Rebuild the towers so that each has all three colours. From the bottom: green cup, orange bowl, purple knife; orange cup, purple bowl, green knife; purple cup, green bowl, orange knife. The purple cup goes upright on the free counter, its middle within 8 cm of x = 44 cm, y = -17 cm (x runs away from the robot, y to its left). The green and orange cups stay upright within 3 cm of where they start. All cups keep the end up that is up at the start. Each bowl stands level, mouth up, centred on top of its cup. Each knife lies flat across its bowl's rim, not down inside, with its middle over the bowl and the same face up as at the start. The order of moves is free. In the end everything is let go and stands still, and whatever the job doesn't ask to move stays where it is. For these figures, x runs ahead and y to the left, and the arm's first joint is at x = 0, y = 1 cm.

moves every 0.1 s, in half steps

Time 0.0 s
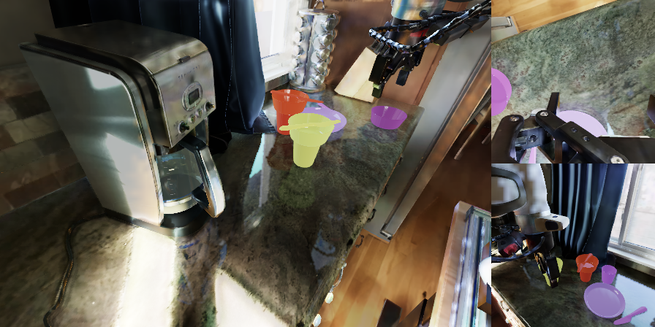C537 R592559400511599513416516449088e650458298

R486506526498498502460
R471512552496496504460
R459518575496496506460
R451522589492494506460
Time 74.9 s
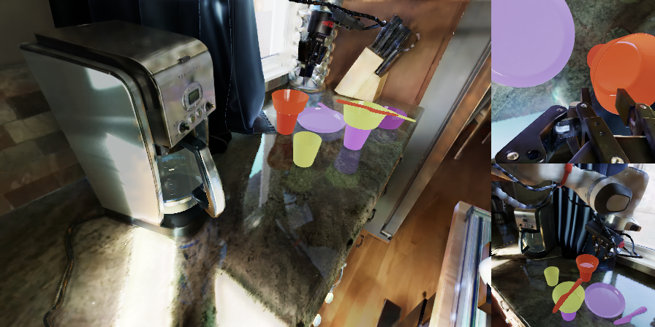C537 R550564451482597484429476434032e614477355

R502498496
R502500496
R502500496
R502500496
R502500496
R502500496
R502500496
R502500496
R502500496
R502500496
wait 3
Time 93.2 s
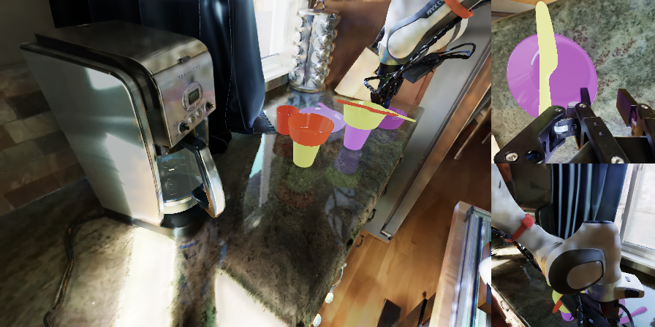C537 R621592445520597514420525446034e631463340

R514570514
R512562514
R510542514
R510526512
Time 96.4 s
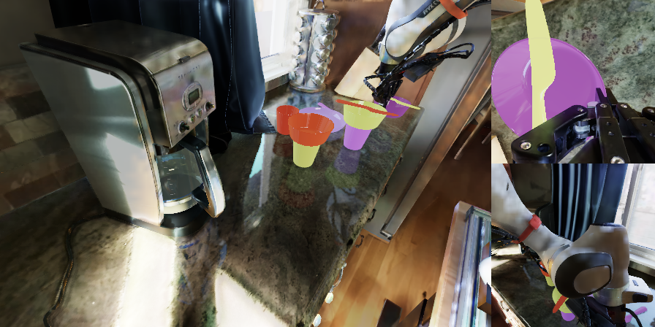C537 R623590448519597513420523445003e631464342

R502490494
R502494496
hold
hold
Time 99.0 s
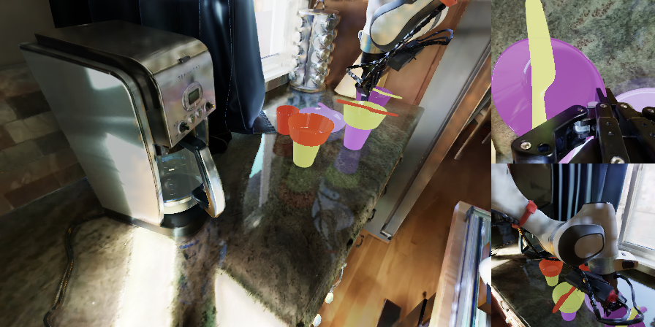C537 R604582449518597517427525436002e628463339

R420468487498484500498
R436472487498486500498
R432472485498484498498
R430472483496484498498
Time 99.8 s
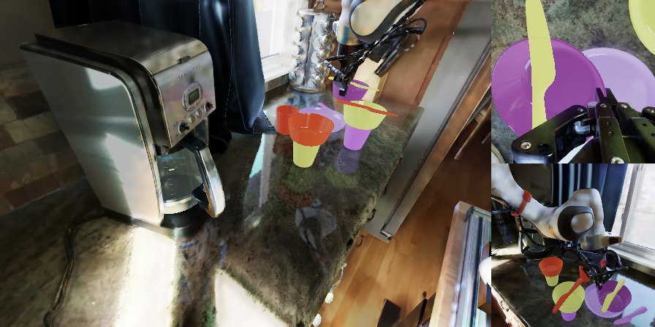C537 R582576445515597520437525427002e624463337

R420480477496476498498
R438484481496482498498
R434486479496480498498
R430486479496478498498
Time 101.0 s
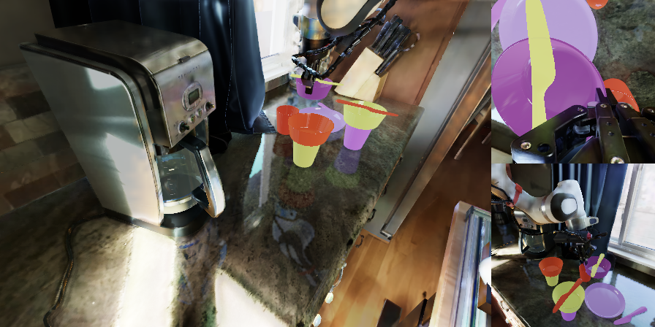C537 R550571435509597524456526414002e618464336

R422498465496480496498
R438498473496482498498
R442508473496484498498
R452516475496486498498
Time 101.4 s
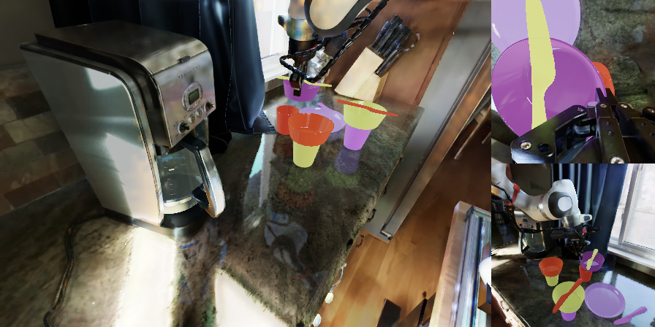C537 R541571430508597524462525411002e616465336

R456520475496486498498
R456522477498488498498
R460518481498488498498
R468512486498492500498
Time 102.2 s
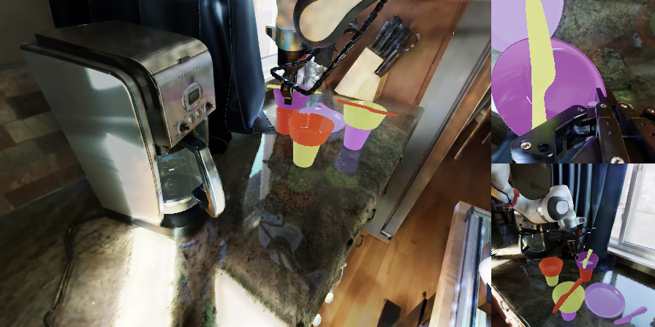C537 R534576425508597524469525408002e612467337

R490522502
R492520502
R492514502
R494508502
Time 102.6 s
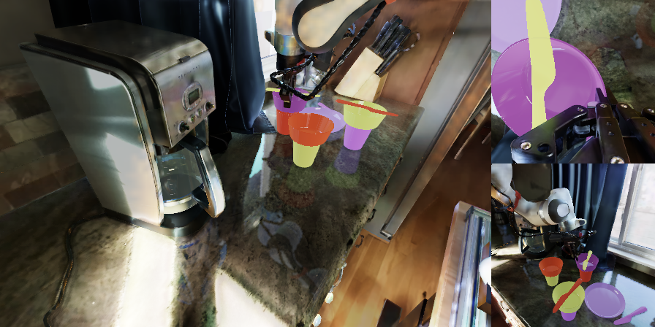C537 R534578425508597523469525408002e611468338

R494504502
R494502500
R494502500
R496502500
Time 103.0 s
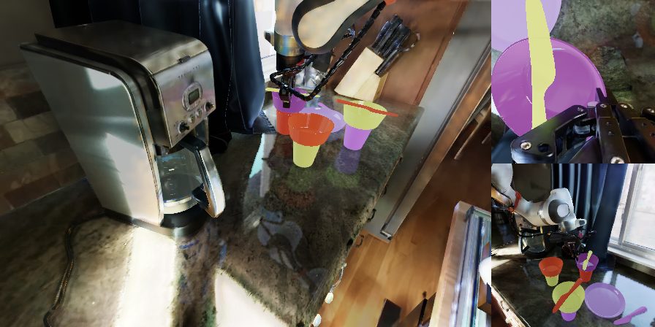C537 R533578425508597524469525408002e611468338

hold
hold
hold
hold
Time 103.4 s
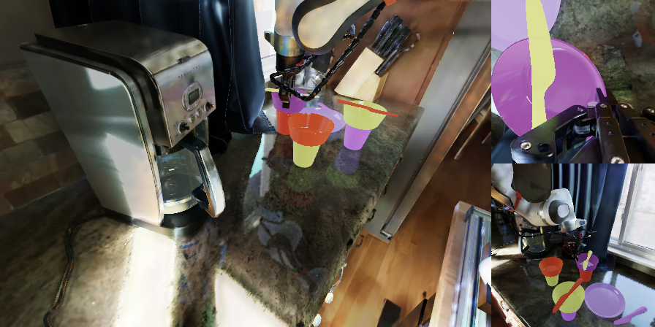C537 R533579426507597523469525408002e611468339

hold
hold
R500506500
R500512500
R500512500500500500524
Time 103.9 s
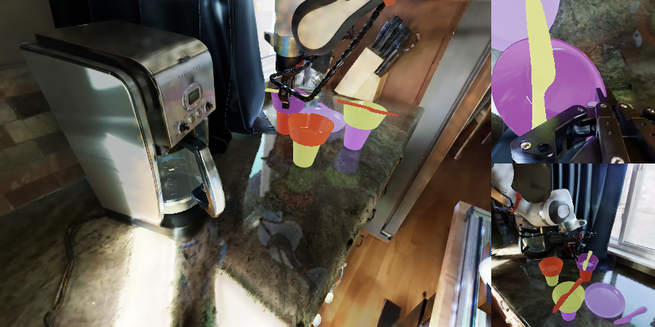C537 R533579425507597523469524408003e611468339

R502510500500500500524
R502504500500500500521
R502502500500500500512
hold
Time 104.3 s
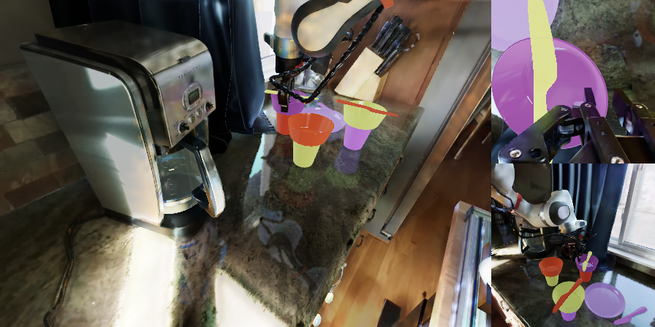C537 R533580426507597523469524408026e611468339

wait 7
R500460490
R498420482500502500500
R522392504496512500500
R550378525492522500500
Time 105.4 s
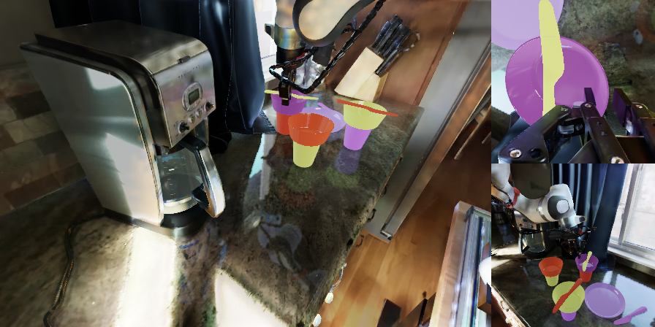C537 R534572426507597524466525409026e613467337

R569410545490528502508
R575448559488528502508
R573482563488526502506
R551498545488518502500
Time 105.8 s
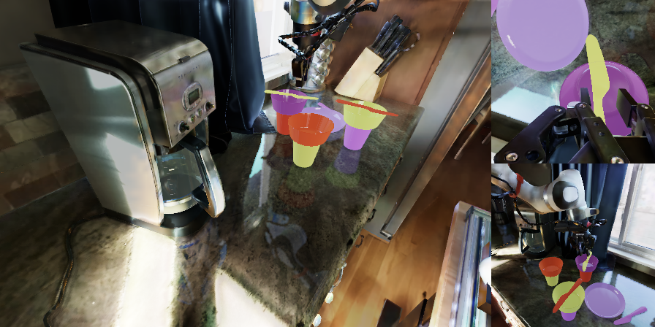C537 R546563436509597521453523415034e617465337

R543508545488516502500
R541514547486518504500
R545516557486520504500
R537512550488516504500
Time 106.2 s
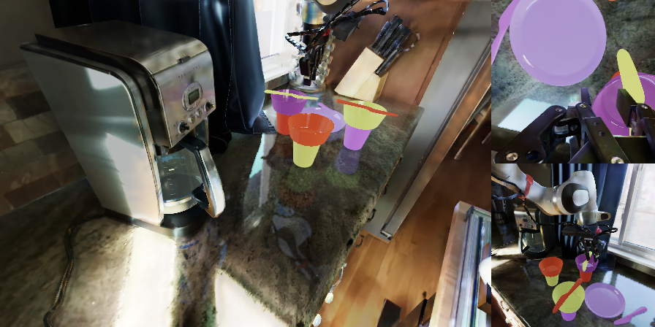C537 R554565443509598517443519420034e618467341

R537516554488518504500
R539518554488520504500
R543522559486522506500
R533518550488518506500
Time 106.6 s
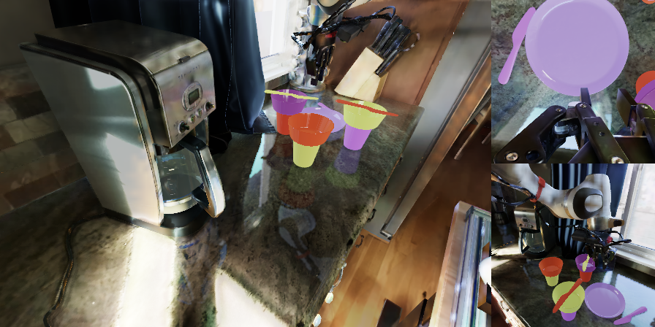C537 R562568452509599513435516426034e617469346

R535522554488520506500
R535526556488520506500
R539528562488524506500
R529524550490520506500
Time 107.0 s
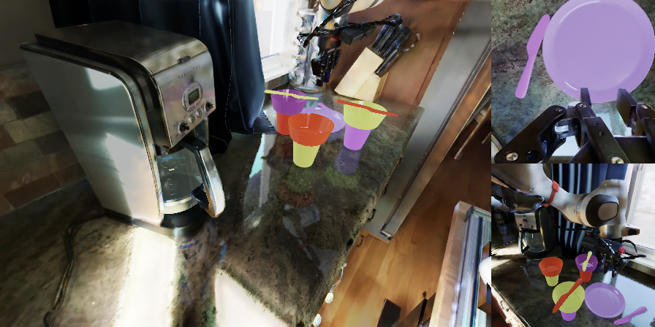C537 R570573460508599510426512433034e618473352

R531528552490520506500
R531530554490522506500
R537534560490524508500
R527528550490520506500
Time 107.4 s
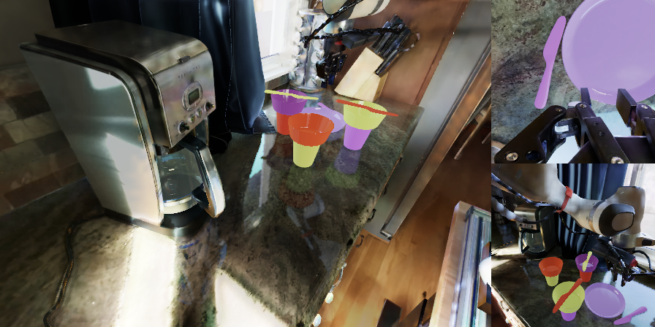C537 R577577468506600507419509442034e618477358

R529534552490520506500
R527538554490520506500
R529542556490520508500
R523536548492518506500
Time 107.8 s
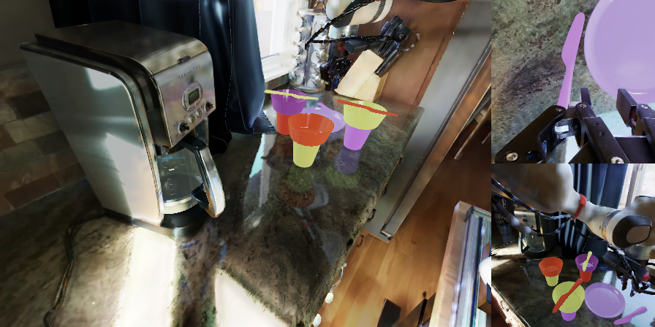C537 R584583476504600504414506450034e619483364

R517538542492516506500
R508536532494512506500
R500532524494510506500
R498528520494508504500
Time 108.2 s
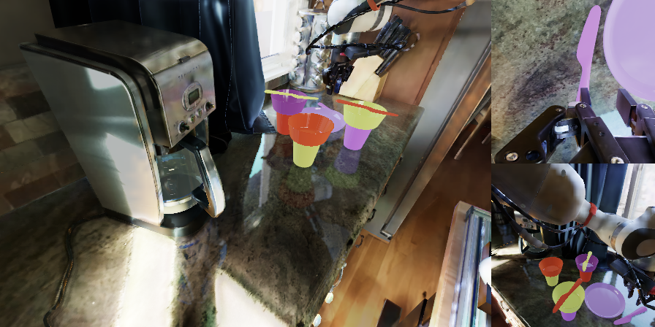C537 R588589481502600503411503455034e619488369

R496524518494508504500
R494518516496506504500
R494516514496506504500
R494514512496506504500
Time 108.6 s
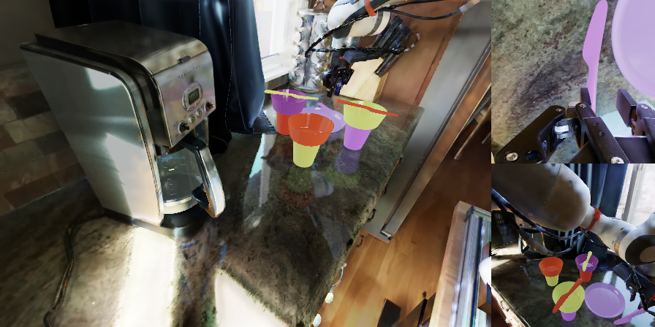C537 R589592483502600502409503458034e619490371

R494514512496504504500
R496514512496504504500
R494510510496504504500
R490506508
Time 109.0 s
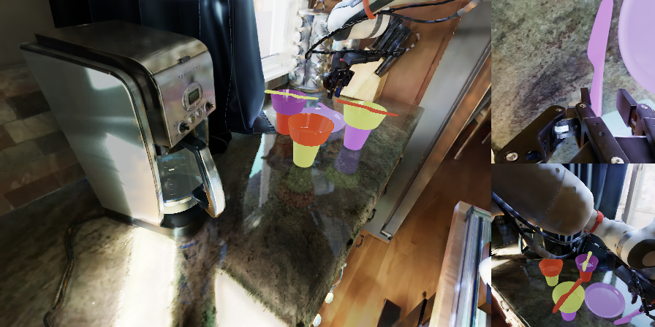C537 R590594484501600502408502460034e620492372

R488502504
R486500502
R486498500
R486498500
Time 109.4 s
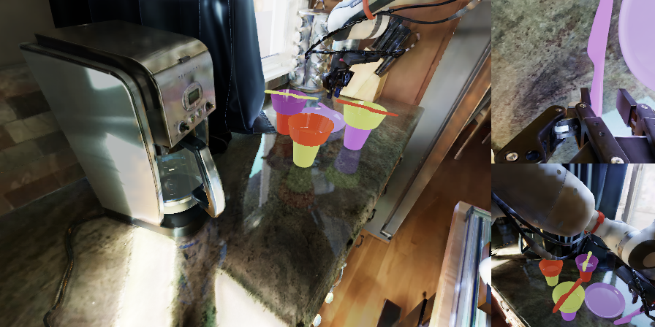C537 R590595485500600502408501461034e620493373

R490500498
R494500498
R496500498
hold
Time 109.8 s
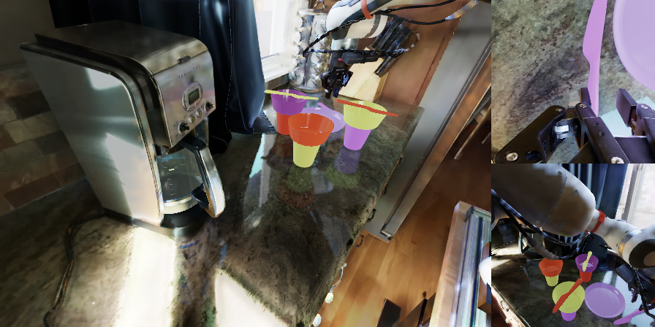C537 R589595485500600500408500462034e619494373

hold
hold
hold
hold
hold
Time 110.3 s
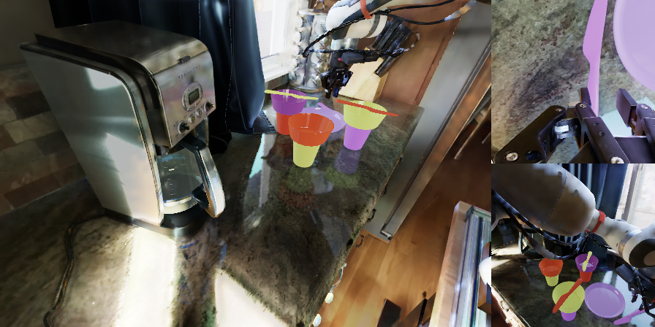C537 R589595485500600500408500461034e619494373

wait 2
R500506498
R500512498
R500518498
R500522500
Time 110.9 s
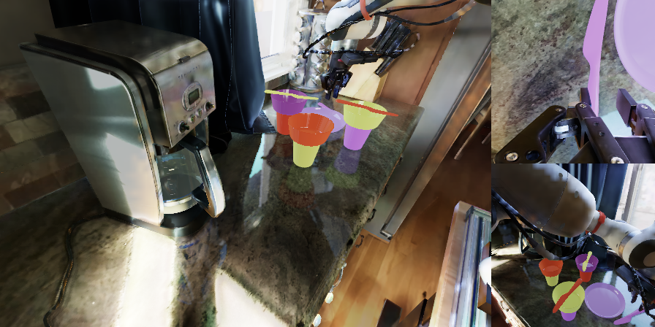C537 R589596484500600500408500461034e619494374

R500524500
R500524502
R500524504
R500522506
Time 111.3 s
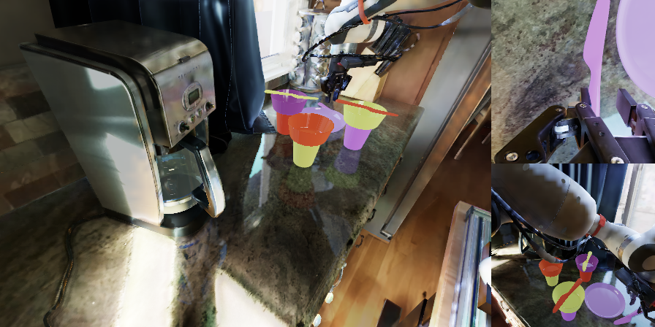C537 R589599484501600498408500461034e618496374

R498524506
R498518506
R498518506
R498520506
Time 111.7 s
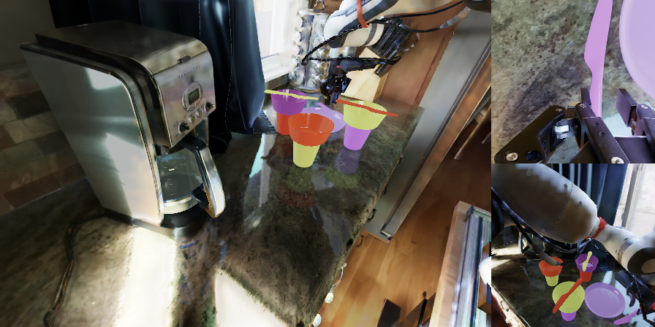C537 R589601484501600498408500461034e618497375

R498522506
R498524506
R498524504
R498524504
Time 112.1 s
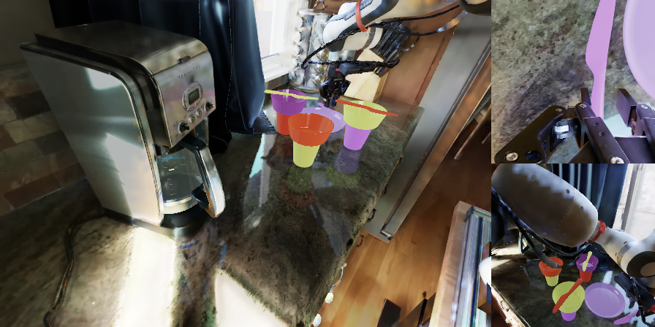C537 R589604484501600498408500461034e618498376

R498524504
R498524504
R498524504
R498518504
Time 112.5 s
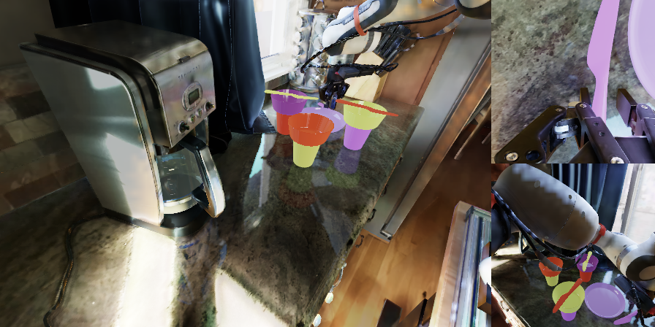C537 R589607484501600498408500461034e618499376

R498516504
R498516504
R498516504
R498518504
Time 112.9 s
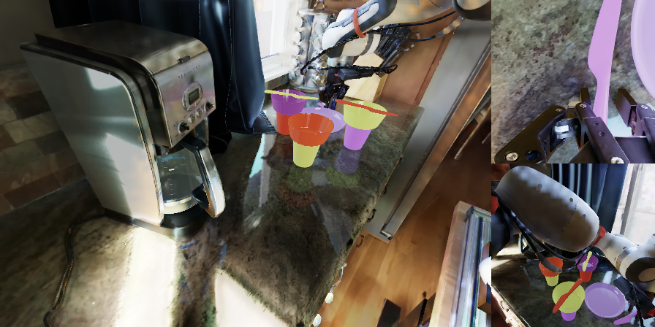C537 R589608484501600498408500461034e618500377

R498520504
R498524504
R498528502
R500500500500500500500
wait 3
R500500500500500500466
R500500500500500500466
R500500500500500500469
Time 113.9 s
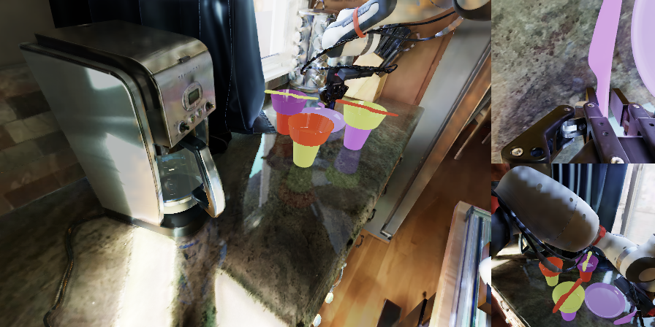C537 R589608484501600499408500461018e618500377

R500502498500500500479
R500502498500500500485
R500502498500500500485
R500502498500500500485
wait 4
R500486498
R500472498
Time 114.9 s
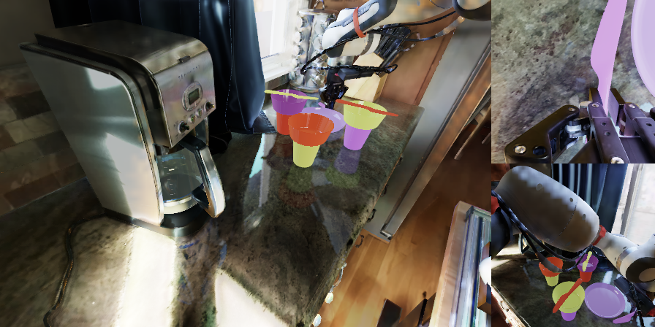C537 R589608484501600499408500461015e618499377

R500438498
R500402498
R502410500
R504430498
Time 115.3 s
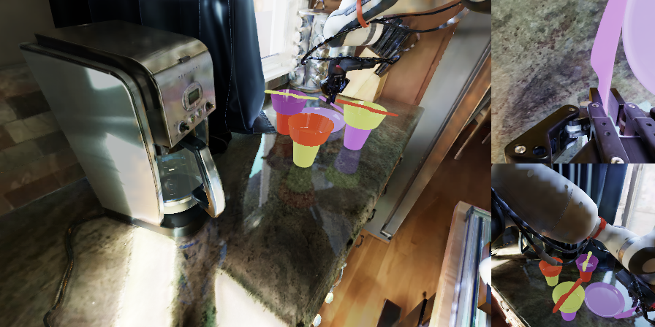C537 R589599484500600499408500460015e618497375

R504462498
R504484498
R504492498
R504492498
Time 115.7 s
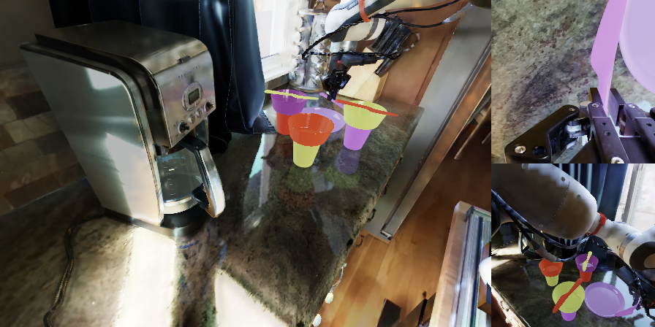C537 R589597484500600499408500460015e619495374

R504492498
R502492498
R502492498
R500492498
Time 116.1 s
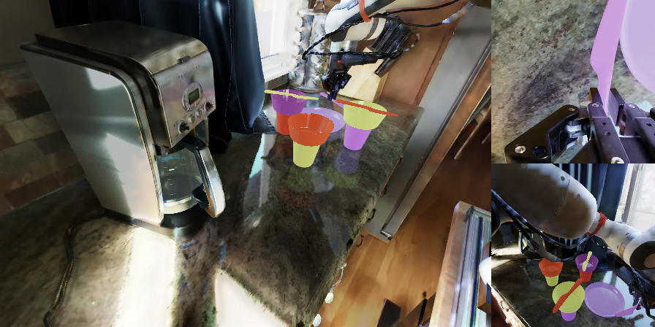C537 R589596484501600499408500460015e619495374

R500494498
hold
hold
hold
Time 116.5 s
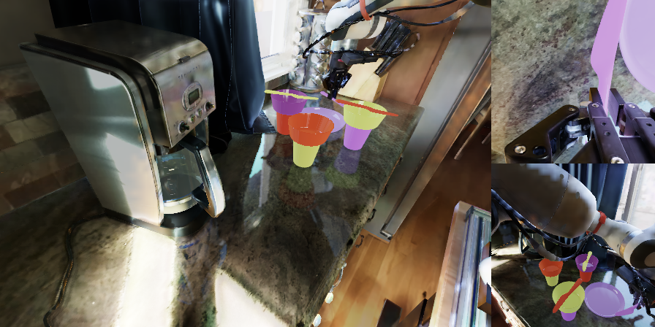C537 R589596484501600499408500460015e619495374

hold
R492460484500496500490
R486416470500492500490
R469390440500486500490
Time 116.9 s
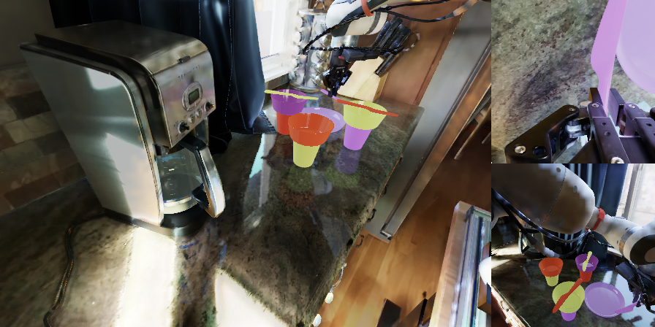C537 R588590483501600499409500459015e619492372

R457380415500482500490
R453404401500482500490
R455430397500482500490
R463452402500482500490
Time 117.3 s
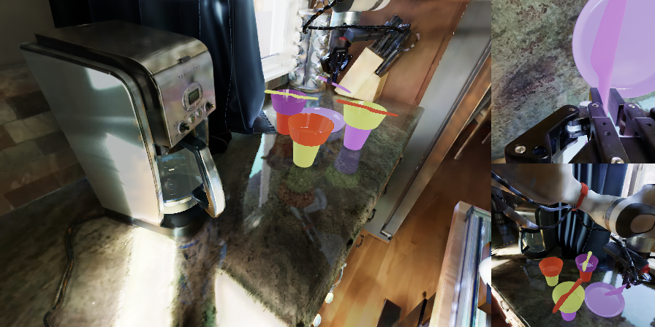C537 R580575471501600499412500452015e619480362

R479474430500488500490
R479480434500488500490
R475480434502488500490
R465476428502486502490
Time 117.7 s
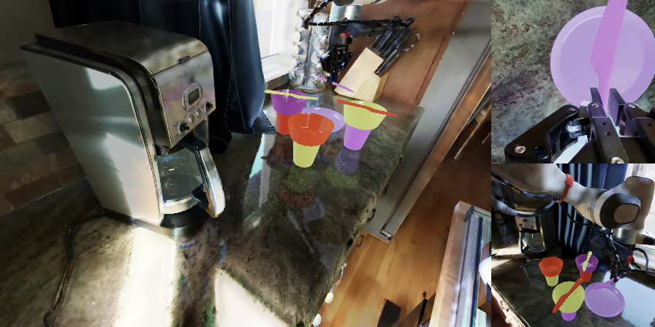C537 R576571459502600497415500448015e620474355

R471478444504488502490
R469478442506486502490
R467478440506486502490
R461478432506486502490
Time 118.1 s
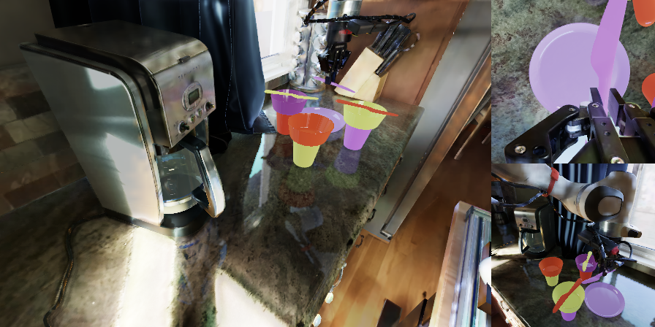C537 R571568449502600496418500442015e621469348

R469482448506488504490
R467484446506488504490
R465484442506490504490
R459484435504488504490
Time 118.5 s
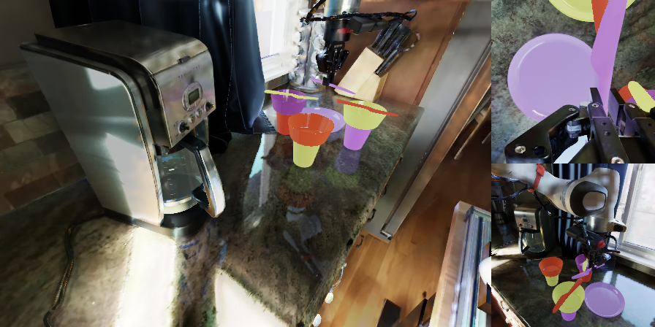C537 R566566439502600496422500437015e622466341

R467486452506490504490
R463486448506490504490
R463488444506490504490
R457488435506490504490
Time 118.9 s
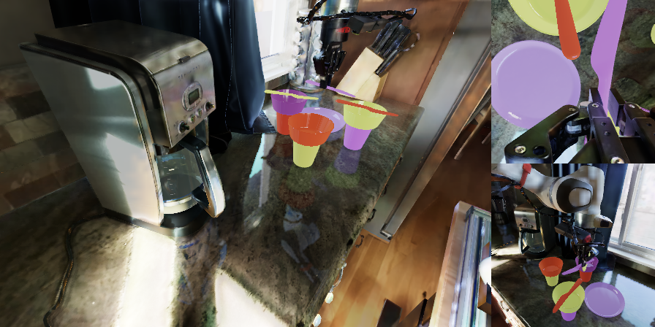C537 R561564428503600496426500433015e623463335

R463490452506492504490
R461490450506492504490
R461490446506492504490
R455492439506490504490
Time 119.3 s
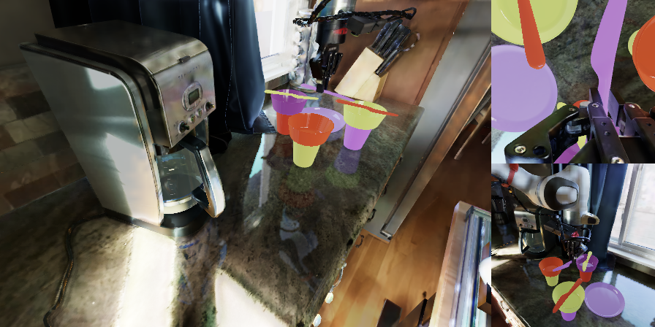C537 R555564418503600497430500429015e624461330

R461492454506492504490
R459494451506492506490
R457498447504492506490
R453500439504492506490
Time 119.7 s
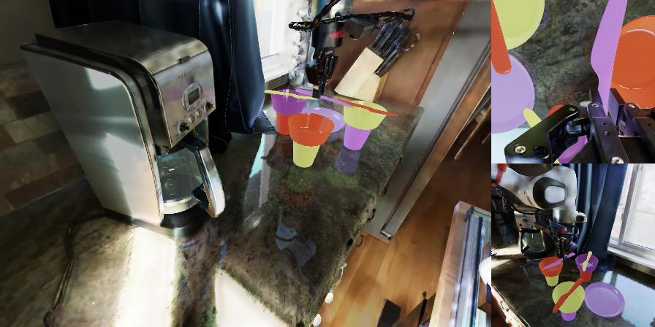C537 R550564408504600497434501425015e625460326

R459498455504494506490
R459506459504494506490
R464514464504496508490
R464518468504496508490
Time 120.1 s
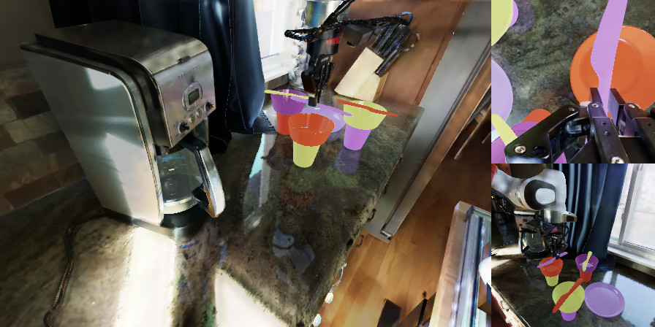C537 R546566399504600498437501423015e625459323

R466518472504496508490
R468512476502498508490
R472506486502498508490
R476506496502500508490
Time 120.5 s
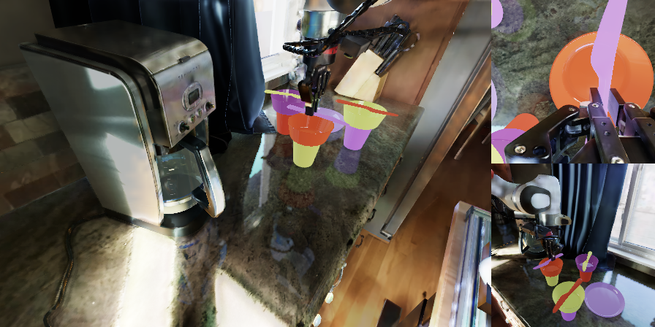C537 R544570394504600498439501421015e625459322

R478506504502502508490
R480510508502502508490
R480512510502502508490
R480514512502502508490
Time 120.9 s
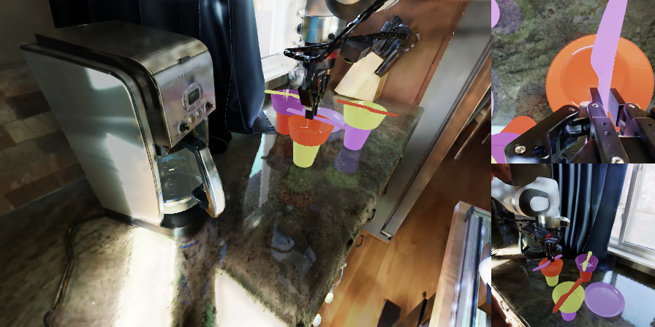C537 R544572393504600498439501421015e625459322

R478512512502502506490
R478508514502502506490
R476502514502502506490
R474500516502502506490
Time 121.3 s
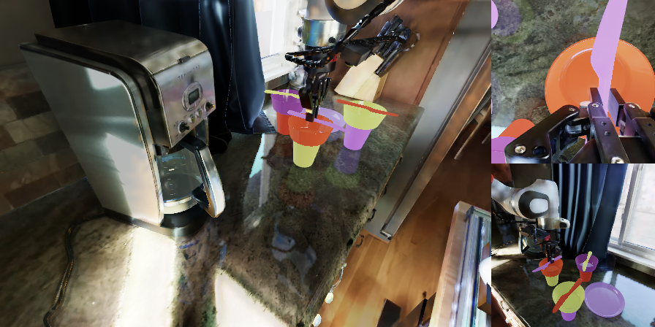C537 R545573393504600498439501421015e625459322

R474500516502502506490
R474500516502502506490
R478500514502502506490
R482500512
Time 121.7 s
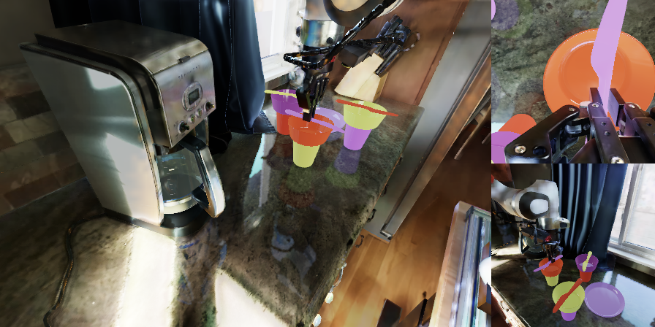C537 R543573394502600500438501421015e624459322

R488498508
R494498506
R498498502
hold
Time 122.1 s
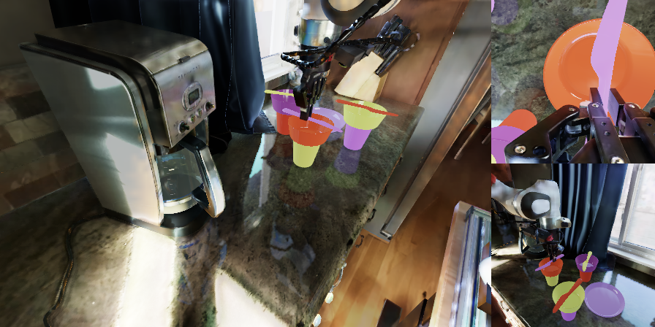C537 R541573395501600500438501422015e624460323

hold
hold
hold
hold
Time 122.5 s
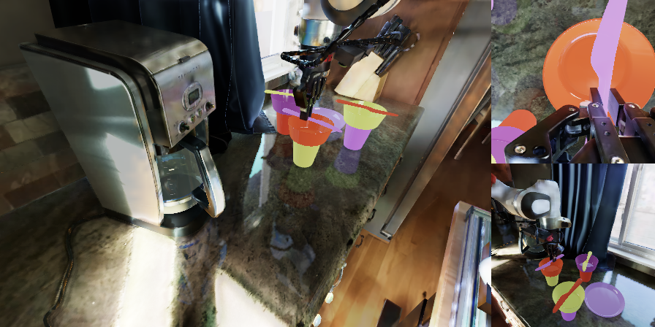C537 R541573395501600500438500422015e624460323

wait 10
R506502498
R510506496
R508506498500498500517
R506504498500498500517
